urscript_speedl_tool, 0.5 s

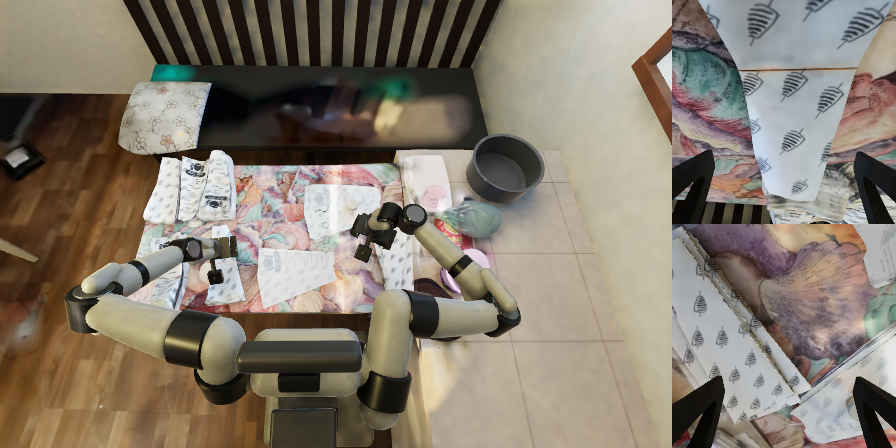R 129 988 401, -1 100 -4, -91 1 41, 82. L -366 1083 405, -4 93 35, -99 1 -15, 89. Camera 1143, 2 91 42, 100 -2 0

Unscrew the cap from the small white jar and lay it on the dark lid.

speedl(in_tool([-0.158, 0.125, 0.059, 0.00, 0.00, 1.14]), a=5) # right
rq_move(56) # right
speedl(in_tool([0.025, -0.154, -0.122, -0.01, 0.56, -0.91]), a=5) # left
rq_move(1) # left
